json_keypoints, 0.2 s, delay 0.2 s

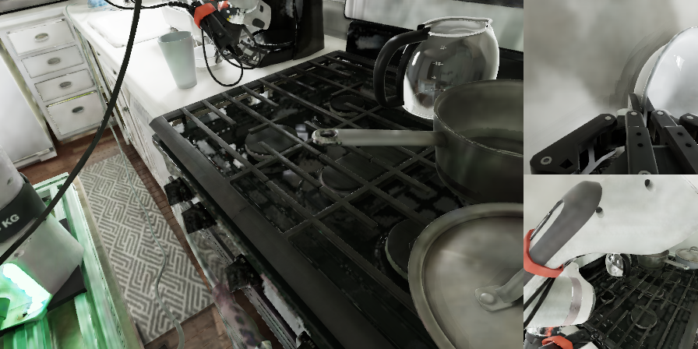R 546 454 31, -13 60 -79, -16 77 62, 6. Camera 145 -468 360, 37 70 -61, 83 -54 -12
{"arm": {"points": [561.6, 382.0, 125.7, 547.8, 444.1, 23.1, 543.6, 464.4, 39.3]}}

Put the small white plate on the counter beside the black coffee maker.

{"arm": {"points": [566.3, 384.3, 112.1, 551.5, 452.6, 14.0, 548.2, 467.6, 27.0]}}
